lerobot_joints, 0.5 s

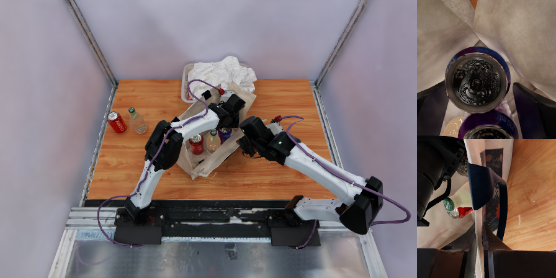R joints 47 69 60 -44 22 90, 246 -92 205, 65 14 -74, -56 -57 -60, 5. L joints -46 129 107 -35 -27 -33, 421 -36 84, 66 -2 -75, -6 -100 -2, 78. Camera -184 13 970, 50 2 -87, 1 -100 -2
{"right_j1.pos": 46.6, "right_j2.pos": 68.7, "right_j3.pos": 60.4, "right_j4.pos": -44.4, "right_j5.pos": 22.3, "right_j6.pos": 90.0, "right_grip.pos": 5, "left_j1.pos": -45.8, "left_j2.pos": 129.3, "left_j3.pos": 106.8, "left_j4.pos": -34.6, "left_j5.pos": -27.3, "left_j6.pos": -33.3, "left_grip.pos": 90}

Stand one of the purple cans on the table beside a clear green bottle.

{"right_j1.pos": 46.5, "right_j2.pos": 68.7, "right_j3.pos": 60.4, "right_j4.pos": -44.4, "right_j5.pos": 22.3, "right_j6.pos": 90.0, "right_grip.pos": 0, "left_j1.pos": -44.6, "left_j2.pos": 130.4, "left_j3.pos": 109.1, "left_j4.pos": -34.6, "left_j5.pos": -26.0, "left_j6.pos": -32.7, "left_grip.pos": 80}
